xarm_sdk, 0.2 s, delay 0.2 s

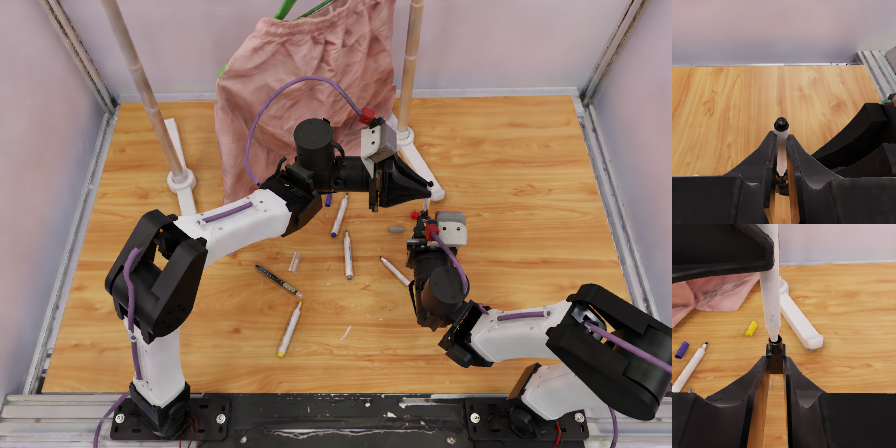R 302 -139 170, 100 -1 4, -1 -100 -2, 12. L 315 -130 254, -4 -100 1, -100 4 1, 8. Camera -171 -9 979, 50 3 -86, 0 -100 -3
right.set_servo_cartesian([302.4, -139.4, 169.7, -29.5, -87.3, -151.2])
right.set_gripper_position(121)
left.set_servo_cartesian([315.4, -129.8, 254.4, 65.7, -89.1, 22.1])
left.set_gripper_position(82)

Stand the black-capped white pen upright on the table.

right.set_servo_cartesian([301.6, -137.7, 173.0, -33.4, -86.8, -147.3])
right.set_gripper_position(0)
left.set_servo_cartesian([315.4, -129.8, 254.7, 71.7, -89.2, 16.0])
left.set_gripper_position(0)
